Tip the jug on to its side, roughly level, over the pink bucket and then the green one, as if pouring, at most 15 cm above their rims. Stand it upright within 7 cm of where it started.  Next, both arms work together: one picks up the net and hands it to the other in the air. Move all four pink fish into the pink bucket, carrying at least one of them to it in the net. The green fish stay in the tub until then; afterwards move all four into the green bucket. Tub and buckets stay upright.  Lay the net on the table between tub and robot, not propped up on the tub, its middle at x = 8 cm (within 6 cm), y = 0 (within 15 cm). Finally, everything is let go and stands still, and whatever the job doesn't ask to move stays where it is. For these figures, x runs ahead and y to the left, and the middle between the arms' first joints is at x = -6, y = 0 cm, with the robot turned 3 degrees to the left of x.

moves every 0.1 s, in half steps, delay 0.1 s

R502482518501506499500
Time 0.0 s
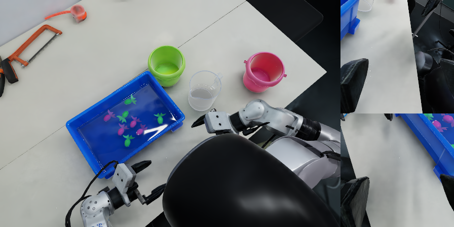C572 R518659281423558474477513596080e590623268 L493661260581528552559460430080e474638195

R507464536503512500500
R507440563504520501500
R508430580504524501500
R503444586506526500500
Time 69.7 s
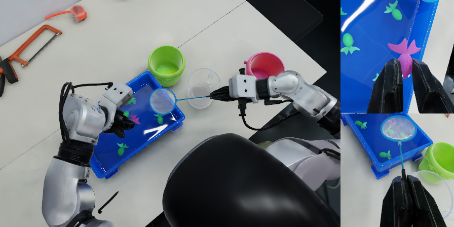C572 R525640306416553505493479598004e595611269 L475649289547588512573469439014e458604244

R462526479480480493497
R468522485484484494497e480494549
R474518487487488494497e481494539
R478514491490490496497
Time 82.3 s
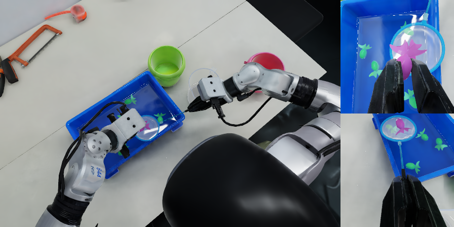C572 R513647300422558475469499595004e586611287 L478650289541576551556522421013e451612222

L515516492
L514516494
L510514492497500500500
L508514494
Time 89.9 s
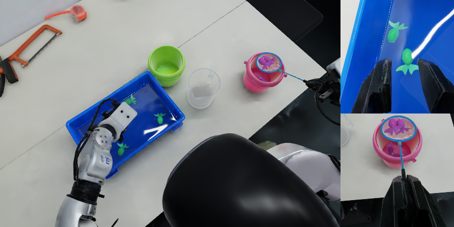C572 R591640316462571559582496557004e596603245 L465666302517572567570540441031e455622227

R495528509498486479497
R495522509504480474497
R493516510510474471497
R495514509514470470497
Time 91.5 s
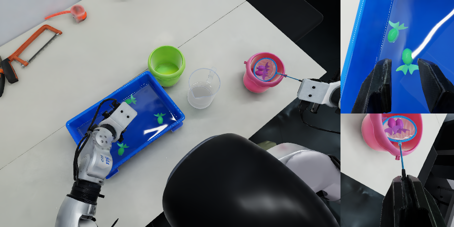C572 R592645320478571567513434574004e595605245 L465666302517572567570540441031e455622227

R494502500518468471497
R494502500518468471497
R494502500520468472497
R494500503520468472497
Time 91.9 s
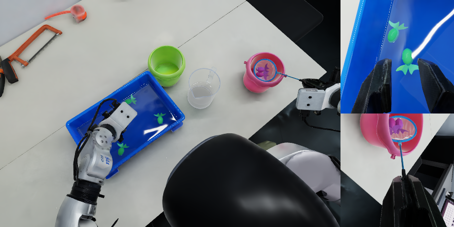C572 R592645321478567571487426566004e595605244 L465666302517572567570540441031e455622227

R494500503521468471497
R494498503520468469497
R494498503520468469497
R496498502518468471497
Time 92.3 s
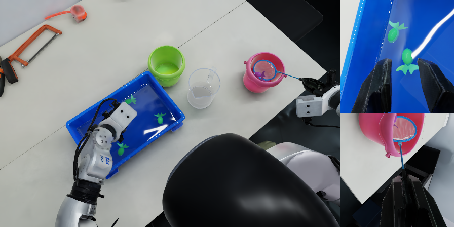C572 R592645321476562575463423552004e595607245 L465666302517572567570540441031e455622227

R496498502520468472497
R494500500518468471497
R493498502518468471497
R494498500518468471497
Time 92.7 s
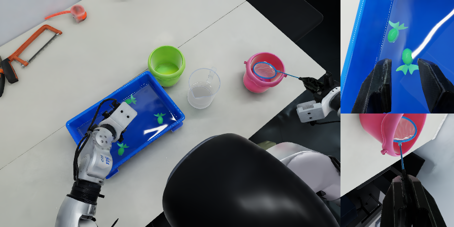C572 R591644322472557577442426534004e595607245 L465666302517572567570540441031e455622227

R493498502520468472497
R494500500513478480497
R496502502507490490497
R494500500
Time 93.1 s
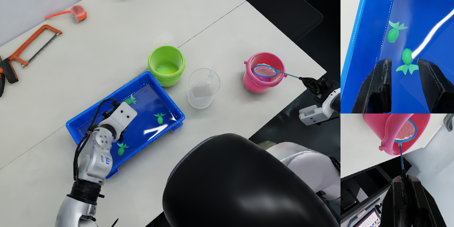C572 R591644322469555578427434518004e595608245 L465666302517572567570540441031e455622227

R494498503
R493498502
R493498502
R494500503
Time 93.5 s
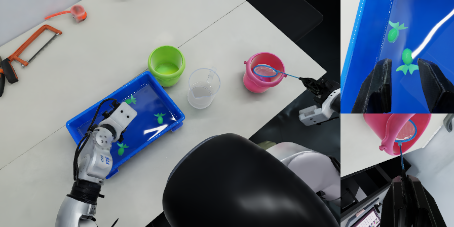C572 R591644322469554578427434517004e595608245 L465666302517572567570540441031e455622227

hold
hold
hold
hold
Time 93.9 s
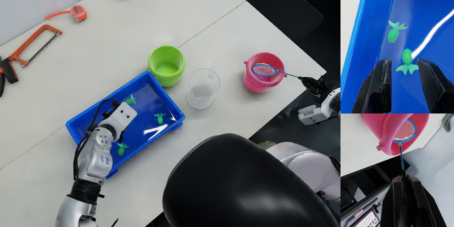C572 R590643322468554578427434516004e595608245 L465666302517572567570540441031e456622228

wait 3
R501496499495506506497 L500516506498494496500
R501492499491512513497 L499534513498488490500
R500484497484522523497 L498548517497486489500
R501478496482528529497 L494550516497486489500
R500474497482530532497 L495542514498490493500
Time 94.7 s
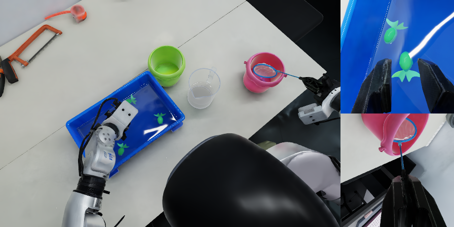C572 R591643322471557577434430527004e595607245 L465672305517572567575535444031e458625230

R499472499483530533497 L498538511498494496500
R497470500483530533497 L499528507
R500470497482530535497 L502524504
R498466496485530538497 L500516500500500500494
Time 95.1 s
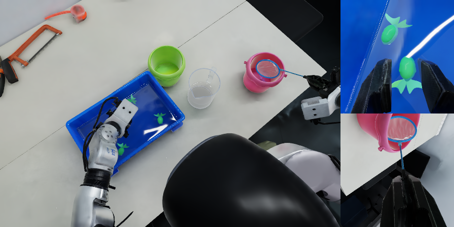C572 R592639321475561575453424546004e595603244 L465677307516572568578533447031e461627233

R498462496488530537497 L501510499500500500494
R494462495489528539497 L500508497499500501488
R493462496491526540497 L500508494497500500488
R472468501496520543497 L501510493497500500488
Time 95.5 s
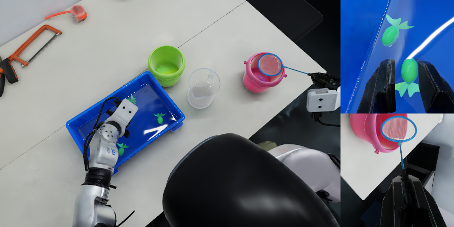C572 R592634320475563574478422559004e595598243 L465677308516571569578534447024e462627234

R456474506501514544497 L501510493497500500488
R435486509505508545497 L501510493497498500494
R423496514505502545497 L501510493497500500494
R440500510505500534497 L500510494497500500494
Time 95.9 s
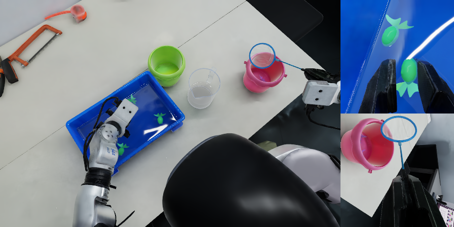C572 R584631321466555576503419559004e595599242 L465677308516571569578534447023e462627234

R440504510504500531497 L501510493497500500504
R431506513507498534497 L500510494
R437506510507498531497 L500510494
R437512510503498532497 L498490485
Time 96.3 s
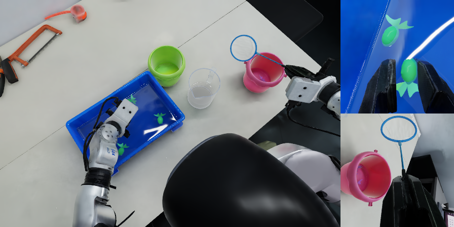C572 R573632324456544578518419556004e595605243 L465677308516571569577534447023e461627233

R431516513503498535497 L497470476
R434516513503496532497 L502462477
R438518512501494528497 L508444485
R438524512501492525497 L506430484
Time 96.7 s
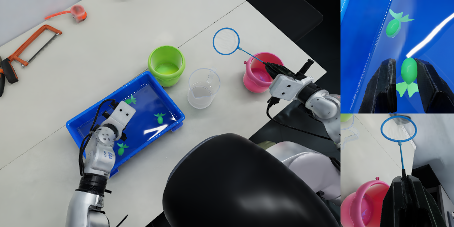C572 R562634327447532579533422554004e594612246 L463673304514572568577535447023e458625230

R434526513500490527497 L502418483
R441526506494488524497 L512414489
R442520499491486522497 L519414493
R450512495491486519497 L518428495
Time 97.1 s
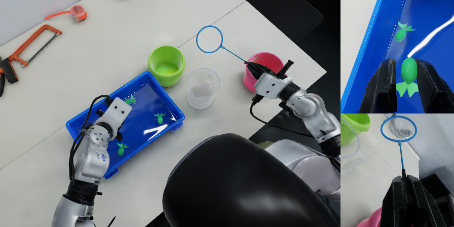C572 R552638330439524576541428556004e593619251 L463660302515572568577535447023e455620228

R455502484485478516497 L538446488
R462496474478472512497 L559460483
R464486465472466510497 L563474481
R467480462471464509497 L557484484
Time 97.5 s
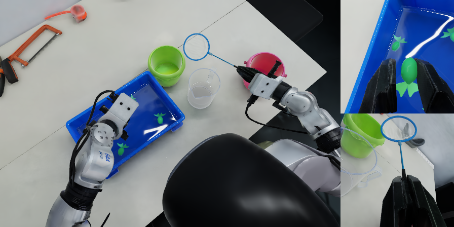C572 R546640327429528565538437568004e593619255 L470651300516572568577534446023e454617228

R464478462471464506497 L532492491
R463480461471464506497 L514498494
R461488462469466502497 Le504510501
R461494462470466500497 Le504510501
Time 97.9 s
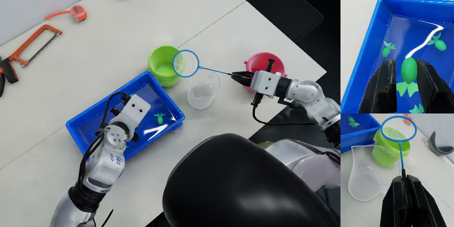C572 R541639321418538543522452585004e596613260 L476650299516572568577533446023e455618230

R457500461469466496497
R455506460469466493497 L499496501
R451510459468466490497
R447514457468466490497
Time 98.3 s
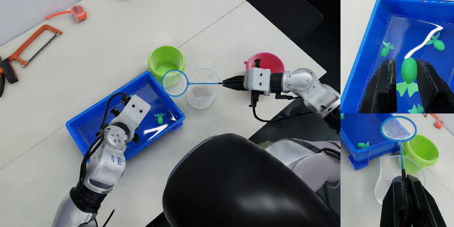C572 R534640315414548518502468595004e596608267 L476650299516572568578533446023e455619230

R448518459470470492497
R454518464473474491497
R465516471477480493497
R472514477481484494497
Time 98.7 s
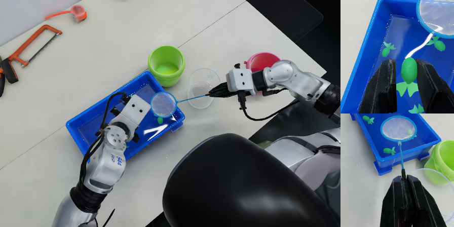C572 R526643309417555494483484597004e593606277 L476650299516572568578533446023e455619230

R476512481484488497497
R479508484486488498497
R482506487489490498497
R484504488490492499497
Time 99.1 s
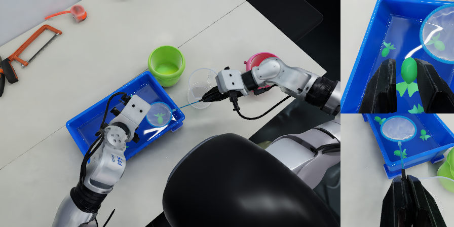C572 R522646306420557484475492597004e590605283 L476650299516572568578533446023e455619230

R484504488490492499497
R484504488490492499497
R487502491493492499497
R490500493494496500497
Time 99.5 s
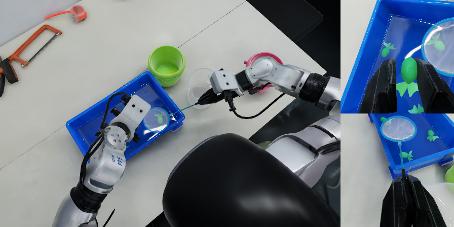C572 R520647305422558478471498596004e589606286 L476650299516572568578533446023e455619230

R493496496
R494494497
R496492499
R494492497
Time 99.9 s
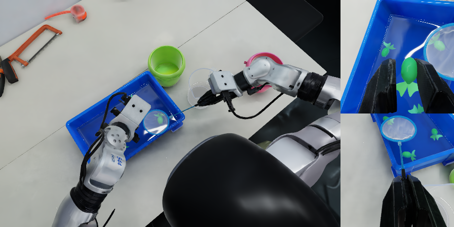C572 R519648304422558476470500596004e588606286 L476650299516572568578533446023e455619230

R493492499
R494492500
R496494499
hold
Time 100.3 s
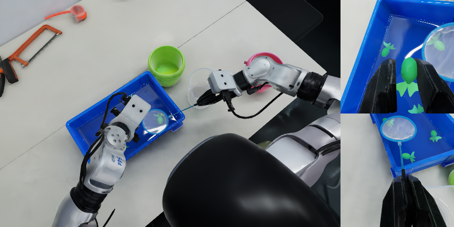C572 R519647304422558476470500595004e588606286 L476650299516572568578533446023e455619230

hold
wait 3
L520500496496506496500
L538500491491514492500
L557500487488522486500
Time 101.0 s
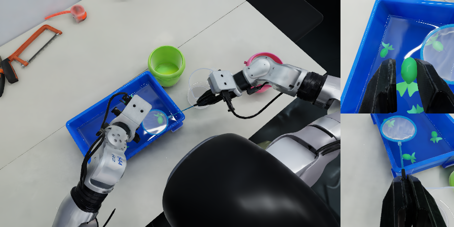C572 R519647304422557475470500595004e588606286 L478650298518572567577532445023e455619230

L563504484487524485500
L557504484488520486500
L548508489491516489500
L539510490492512490500
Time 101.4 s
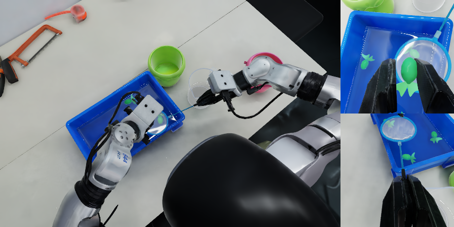C572 R519647304422557476470499595004e588606286 L487650297531574560572523434023e456619233

L532512491493510493500
L522510493494508495500
L514514494496506496500
L511514497
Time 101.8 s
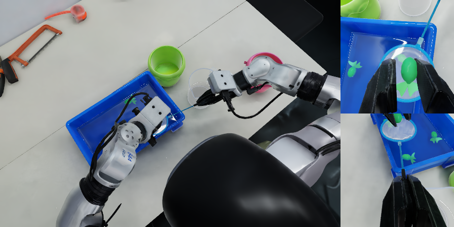C572 R519647304422557476470499595004e588606286 L492651295537575555569518430023e457620234

L510518498
L507518498
L504514501
L503512500
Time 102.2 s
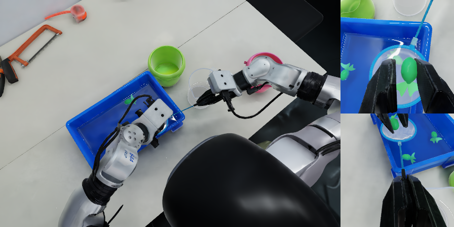C572 R519647304422557476470499595004e588606286 L494654295538575554568517429023e458621234

L503510500
L500506500
L499502501500500500514
hold
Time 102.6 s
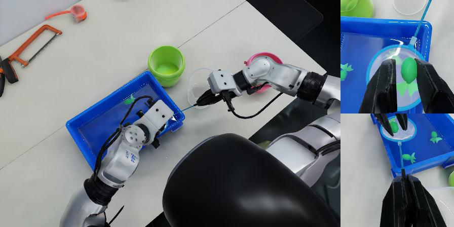C572 R519647304422557476470499595004e588606286 L494655295538575554568517429025e458622234

L500502500500500500496
L500502500499500501491
L500502500499500501495
hold
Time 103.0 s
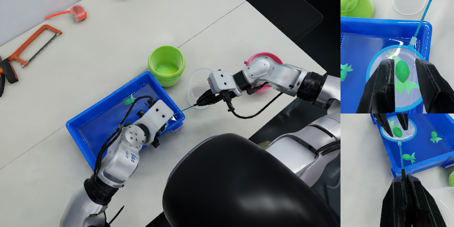C572 R519647304422557476470499595004e588606286 L494655295538575554568517429025e458622234

hold
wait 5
L496482496497500500500
L490464493496498499500
L466460478484496499506
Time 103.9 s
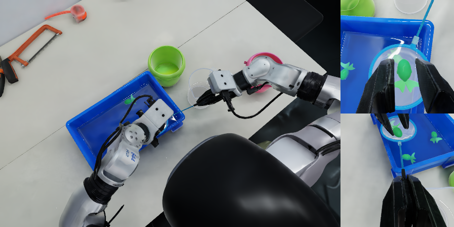C572 R519647304422557476470499595004e588606286 L493654295537576554568517429025e457620234

L446466464475494501506
L450478466475496501500
L451486464473494500500
L441488460470492500500
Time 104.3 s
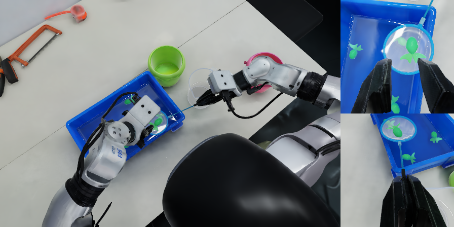C572 R519647304422557476470499595004e588606286 L485648290534582546570510429031e454612234

L444490463473494500500
L450516466470494500500
L452542467469494502500
L453542474475492504500
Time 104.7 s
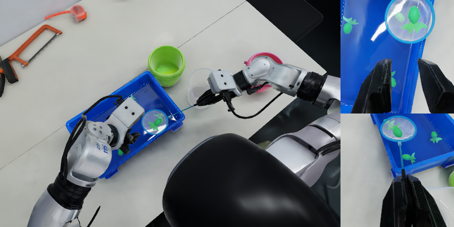C572 R519647304422557476470499595004e588606286 L476648284532589532572498431031e452606231

L452548476475492504500
L456548477475494504500
L455548478476494505500
L470532486485496502500
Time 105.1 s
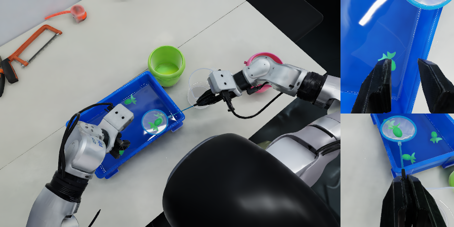C572 R519647304422557476470499595004e588606286 L469656279530594518575489435031e452606231

L474526490487496502500
L475524491489496503500
L475524488489496503500
L478518491490496502500
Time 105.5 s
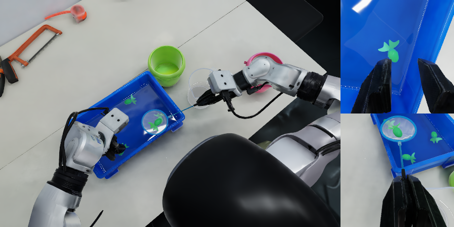C572 R519647304422557476470499595004e588606286 L465661277528595510576484437031e452607233

L483516492492498503500
L484514494493498502500
L483512495494498503500
L483512495493498502500
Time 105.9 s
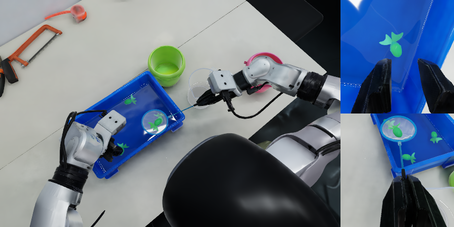C572 R519647304422557476470499595004e588606286 L463664275527596506577482439031e453607234

L484512494493498502500
L488508495
L490502499
L494500500
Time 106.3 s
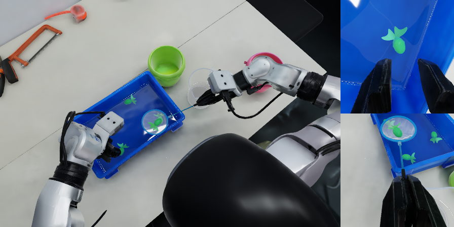C572 R519647304422557476470499595004e588606286 L461666275527596503578480440031e453608234

L494500500
L497500500
L496500499
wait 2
L501516501497492500500
L506534503497486500500
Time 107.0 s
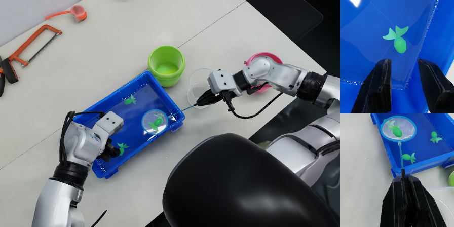C572 R519647304422557476470499595004e588606286 L461666275527596503578480441031e453608235

L506546503496482502500
L507546504497484500500
L507540504497490500500
L506536503499494499500
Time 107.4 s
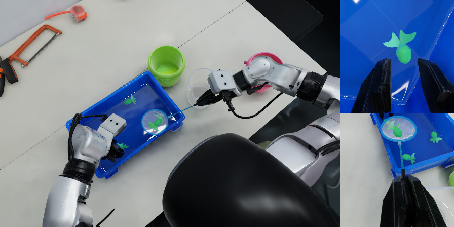C572 R519647304422557475470499595004e588606286 L462674275526597502583479448031e455613236

L503526503
L503520503
L500510500501500501494
L501506499500500500494
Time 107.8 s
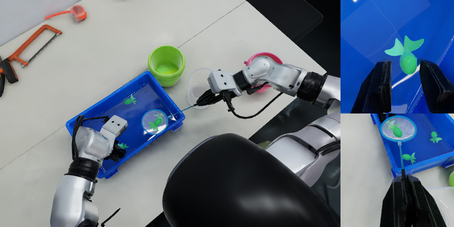C572 R519647304422557475470499595004e588606286 L463678275526596503584478450030e457615237

L503502500500500500488
L501500501500500500488
L503500500500500500488
L503500500500500500491
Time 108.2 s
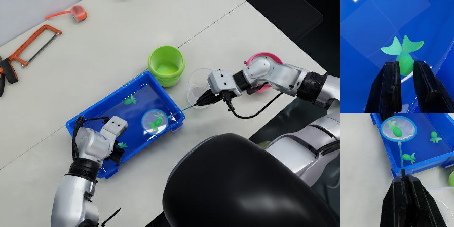C572 R519647304422557475470499595004e588606286 L463678275526596503584479450016e457616237

L503500500500500500492
L503500500500500500495
L503500500500500500495
L497474500500500500504
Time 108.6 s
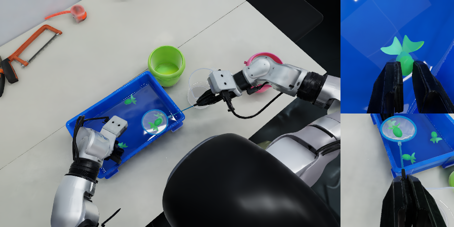C572 R519647304422557475470499595004e588606286 L463678275526597503584479450014e456615237

L493446499
L491408498
L494388497
L498378496
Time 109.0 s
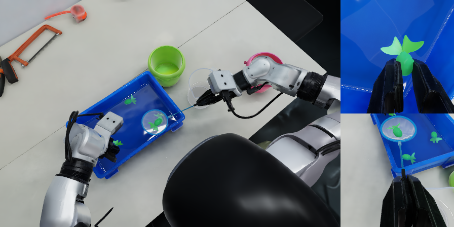C572 R519647304422557475470499595004e588606286 L460667276524597503584481450014e454609236

L506378497
L505424494
L505470491
L503498494
